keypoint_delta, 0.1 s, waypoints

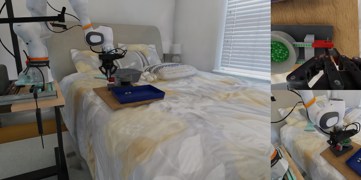R -186 236 1223, 2 100 2, -97 2 -22, 15. Camera 344, 0 25 97, 100 0 0

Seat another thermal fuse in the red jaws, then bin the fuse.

R505501501484500497515500504
